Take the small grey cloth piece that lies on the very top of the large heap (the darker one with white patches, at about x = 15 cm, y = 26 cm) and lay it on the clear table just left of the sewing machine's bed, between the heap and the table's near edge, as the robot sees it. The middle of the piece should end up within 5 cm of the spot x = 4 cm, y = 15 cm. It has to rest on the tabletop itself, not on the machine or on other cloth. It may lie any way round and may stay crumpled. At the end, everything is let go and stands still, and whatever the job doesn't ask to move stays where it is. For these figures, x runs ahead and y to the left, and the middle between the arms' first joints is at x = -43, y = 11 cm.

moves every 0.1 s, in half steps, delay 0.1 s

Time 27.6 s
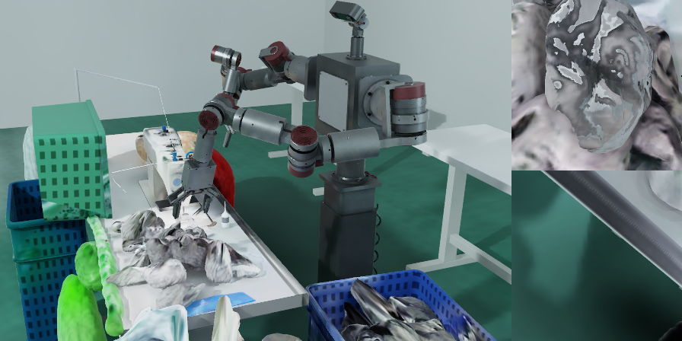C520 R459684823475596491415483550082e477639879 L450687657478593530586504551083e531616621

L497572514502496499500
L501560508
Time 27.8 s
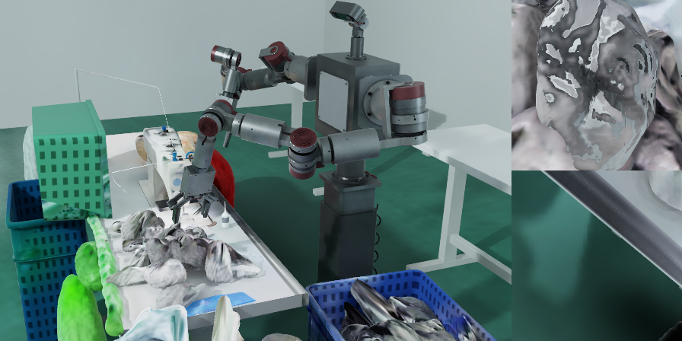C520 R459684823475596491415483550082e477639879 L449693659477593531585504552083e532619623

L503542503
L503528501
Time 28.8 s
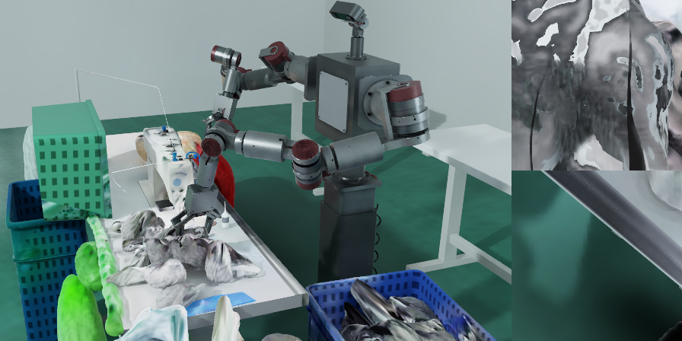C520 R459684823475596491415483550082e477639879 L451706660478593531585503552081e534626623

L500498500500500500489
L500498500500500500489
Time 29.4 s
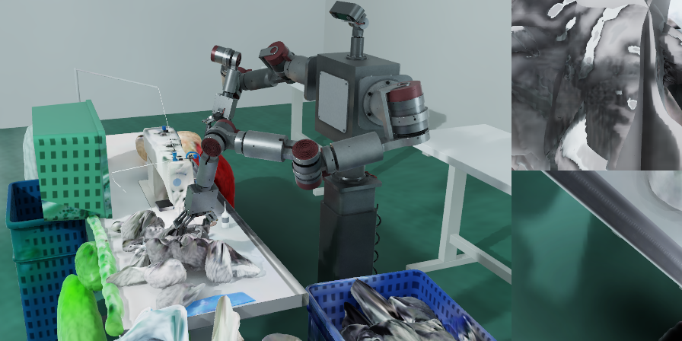C520 R459684823475596491415483550082e477639879 L451705660478593530585503553063e534626623

L500498500500500500489
L500486500500500500489
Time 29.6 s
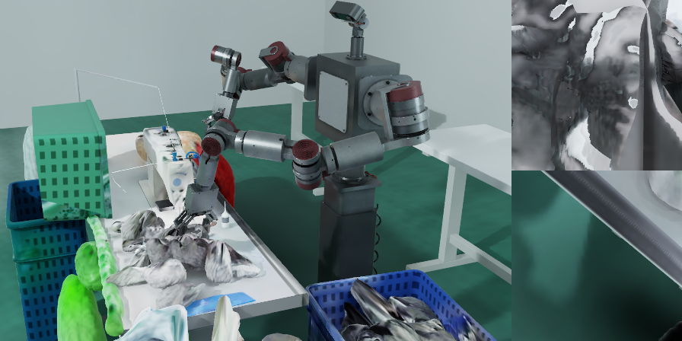C520 R459684823475596491415483550082e477639879 L451705660478593530585503553061e534626623

L501474502500500500505
L503452507
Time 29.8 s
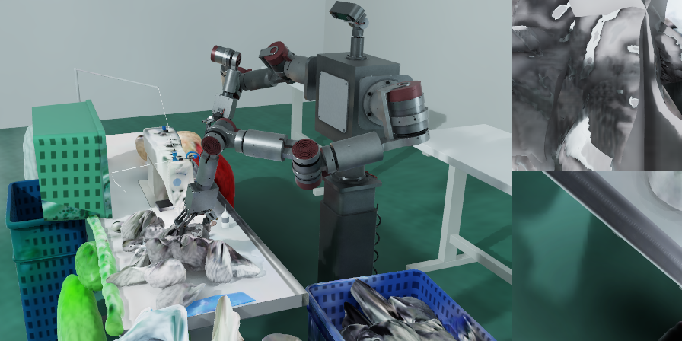C520 R459684823475596491415483550082e477639879 L451704660478593530585503553061e533625622

L506436513
L504448515
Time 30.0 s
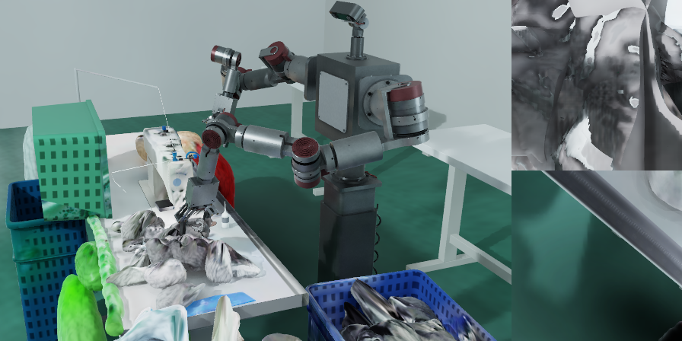C520 R459684823475596491415483550082e477639879 L452699661478593530585503553061e533624622

L504466515
L504484509
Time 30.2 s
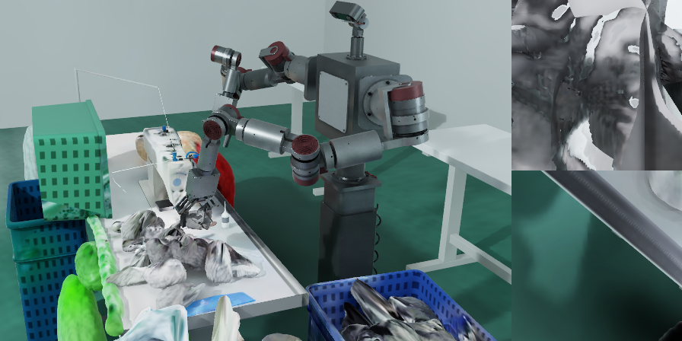C520 R459684823475596491415483550082e477639879 L452694663478593530585503553061e533622621

L501496502
hold
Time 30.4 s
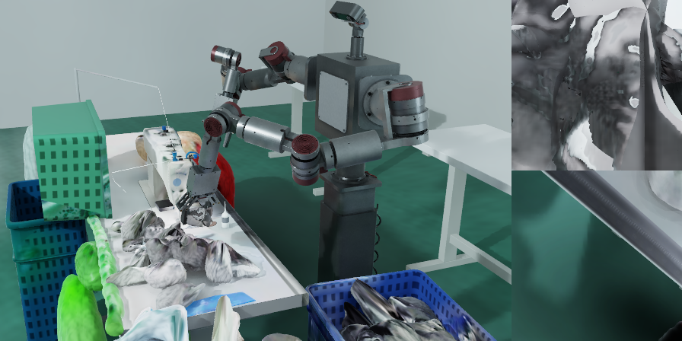C520 R459684823475596491415483550082e477639879 L453693664478593530585503552061e533622621

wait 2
L506498515
L511500530
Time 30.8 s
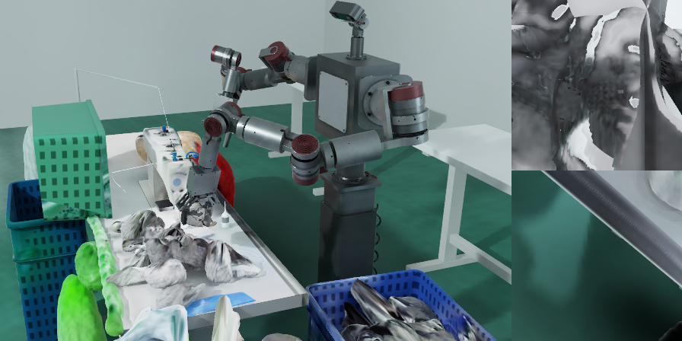C520 R459684823475596491415483550082e477639879 L453692664478593530585503553061e533622621

L521510559499502498500
L531520582501502497500
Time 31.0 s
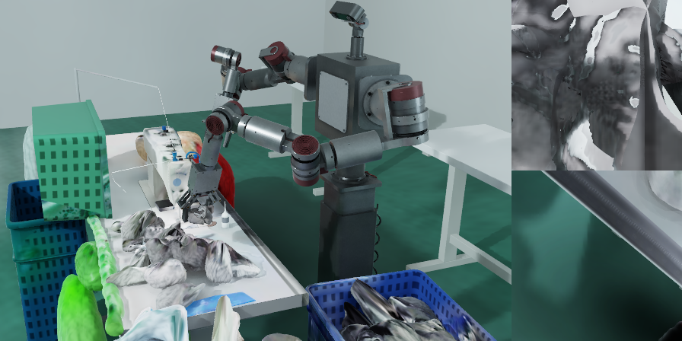C520 R459684823475596491415483550082e477639879 L454692668478593530585503553061e533623621

L536544593
L538566593501502497500
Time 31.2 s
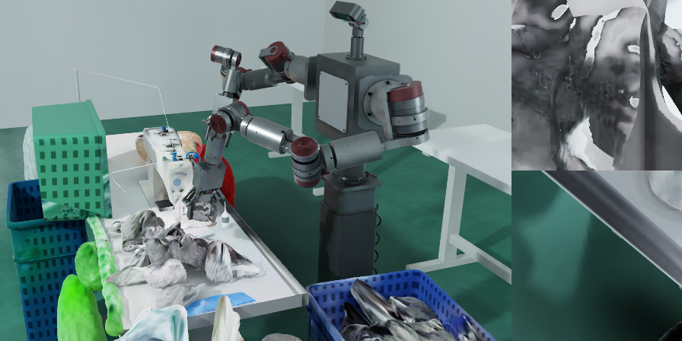C520 R459684823475596491415483550082e477639879 L457695677478593531585502553061e533625624

L533584577
L524594561501502497500
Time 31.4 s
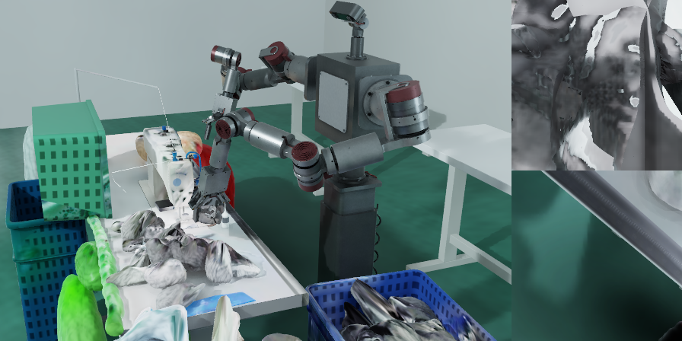C520 R459684823475596491415483550082e477639879 L460702686479593531585502553061e534630628

L516580537
L511560521
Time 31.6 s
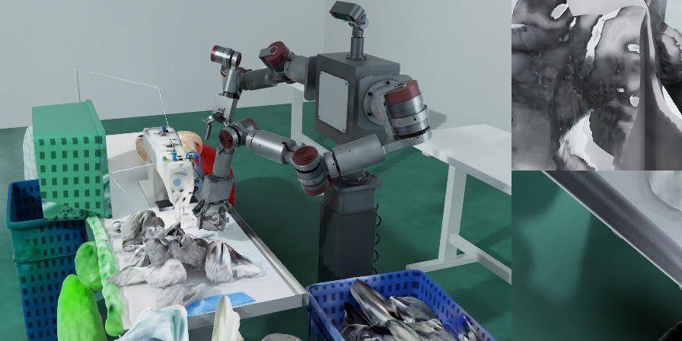C520 R459684823475596491415483550082e477639879 L462711691480593532585501553061e535634632

L508542509
L504530505
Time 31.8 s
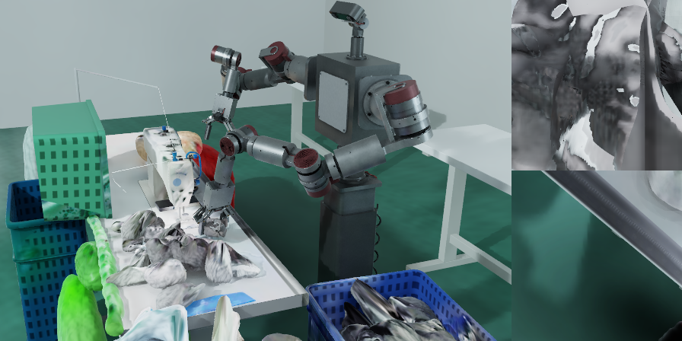C520 R459684823475596491415483550082e477639879 L463716692480593532585500553061e536636633

L501514502
L501504502
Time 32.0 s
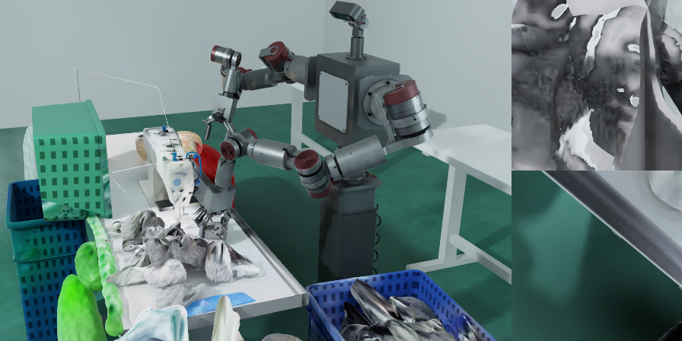C520 R459684823475596491415483550082e477639879 L463719693480593532585500552061e537637634

hold
hold
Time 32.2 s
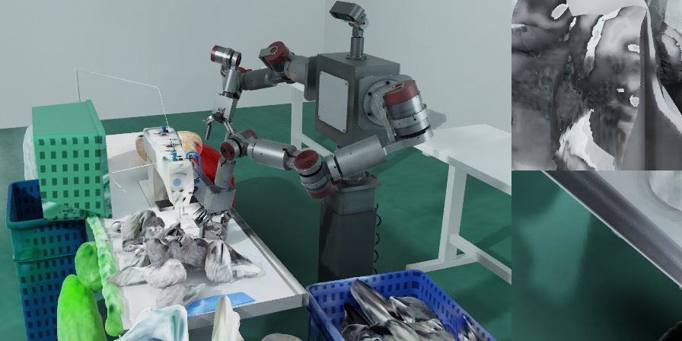C520 R459684823475596491415483550082e477639879 L463719693480593532585500552061e537637634

hold
L500500500500500500522
L500500500500500500522
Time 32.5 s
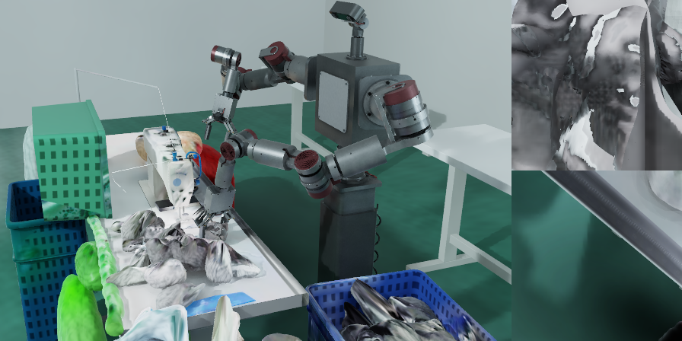C520 R459684823475596491415483550082e477639879 L463719693480593532585500552064e537637634

L500500500500500500516
hold
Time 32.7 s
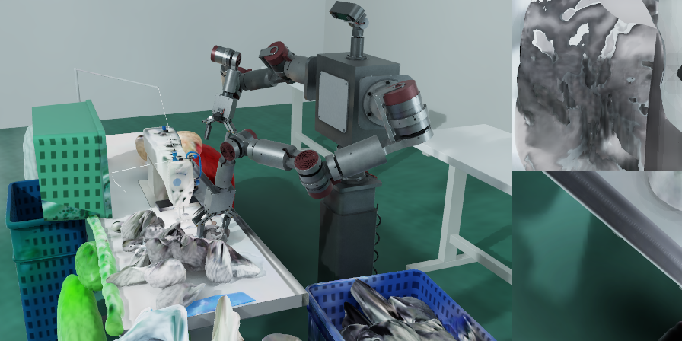C520 R459684823475596491415483550082e477639879 L463719693480593532585500552081e537637634

hold
hold
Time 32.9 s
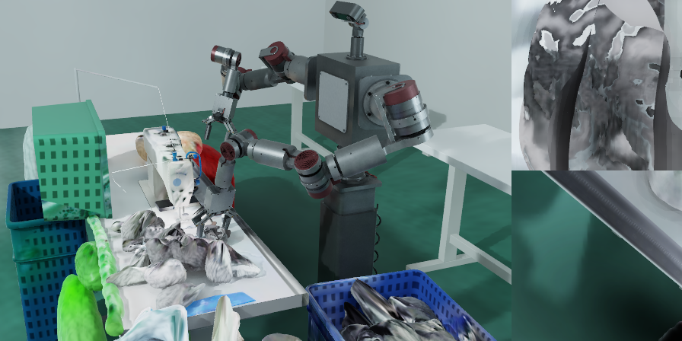C520 R459684823475596491415483550082e477639879 L463719693480593532585500552082e537637634

hold
L500486500
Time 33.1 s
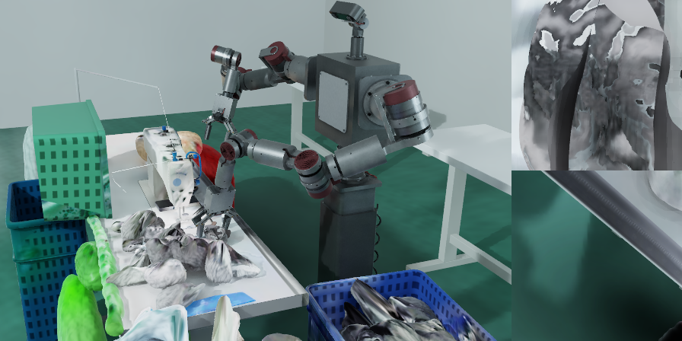C520 R459684823475596491415483550082e477639879 L463719693480593532585500552082e537637634

L500472500
L499444498
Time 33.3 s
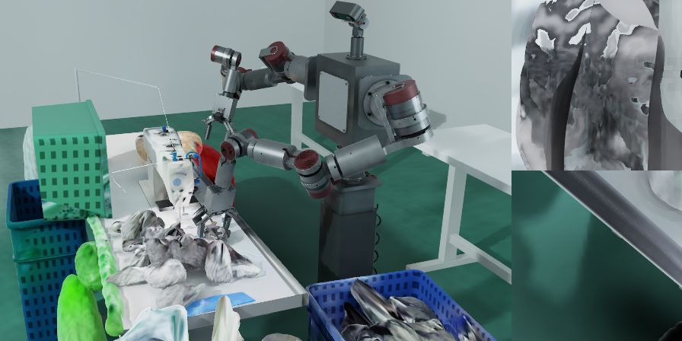C520 R459684823475596491415483550082e477639879 L464718693481593531585500552082e537637634

L499420498
L497406497
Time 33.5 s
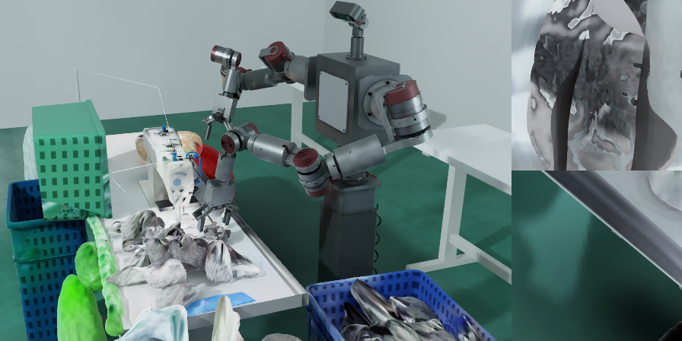C520 R459684823475596491415483550082e477639879 L464712693481593531585500552082e536634633

L495402498
L496426500
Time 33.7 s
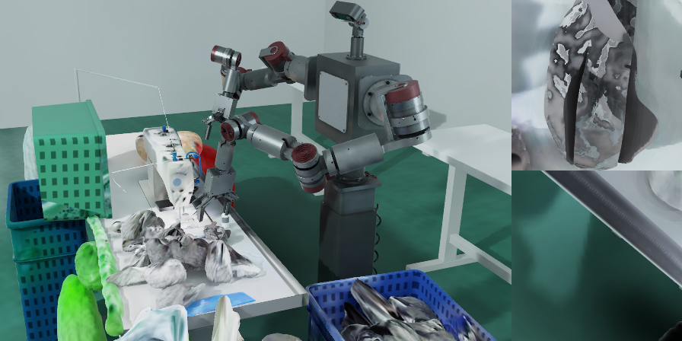C520 R459684823475596491415483550082e477639879 L464702693481593531585500552082e534630632

L496450500
L497478499
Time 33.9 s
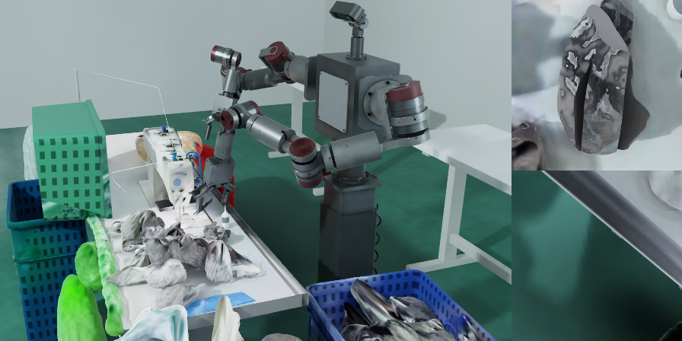C520 R459684823475596491415483550082e477639879 L464696693480593531585500552082e533627631

L498492501
hold
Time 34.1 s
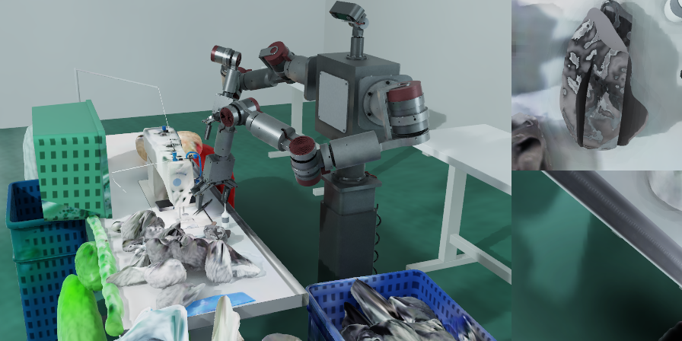C520 R459684823475596491415483550082e477639879 L463694693480593531585501552082e532626631

hold
hold
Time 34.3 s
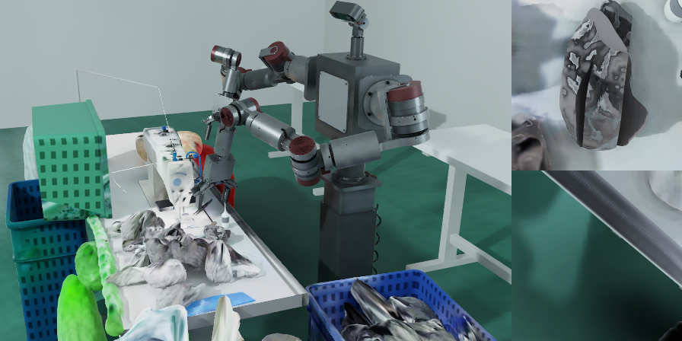C520 R459684823475596491415483550082e477639879 L463694693480593531585501552082e532626631

hold
hold
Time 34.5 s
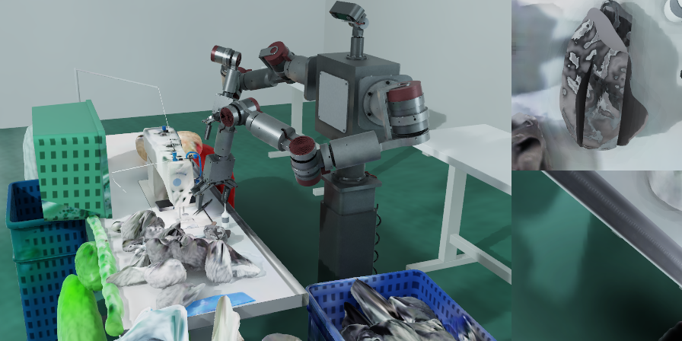C520 R459684823475596491415483550082e477639879 L463694693480593531585501552082e532626631

hold
hold
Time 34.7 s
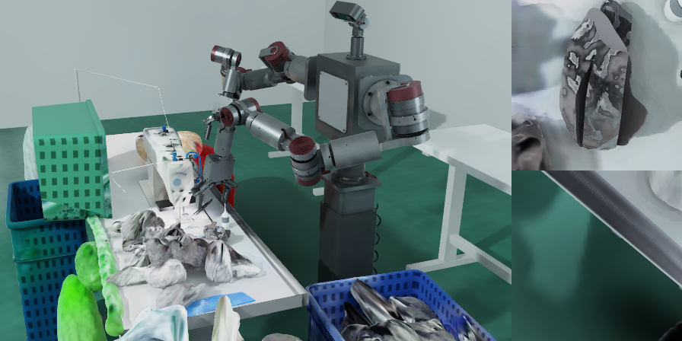C520 R459684823475596491415483550082e477639879 L463694693480593531585501552082e532626631

hold
hold
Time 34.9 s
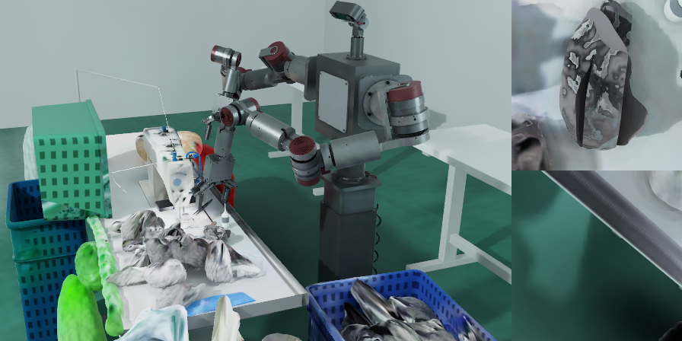C520 R459684823475596491415483550082e477639879 L463694693480593531585501552082e532626631

hold
hold
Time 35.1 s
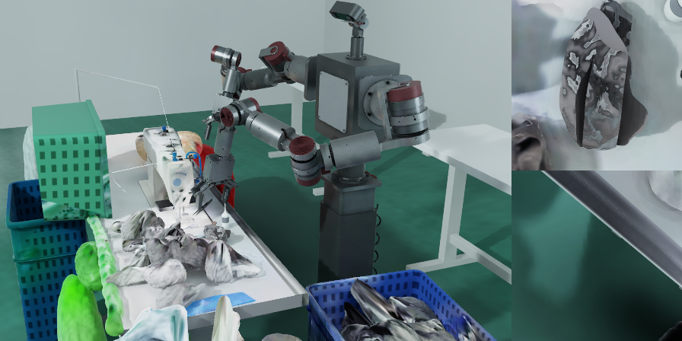C520 R459684823475596491415483550082e477639879 L463694693480593531585501552082e532626631

hold
hold
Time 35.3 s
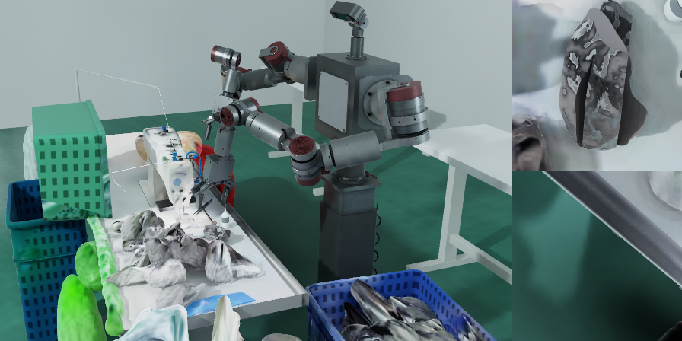C520 R459684823475596491415483550082e477639879 L463694693480593531585501552082e532626631

done
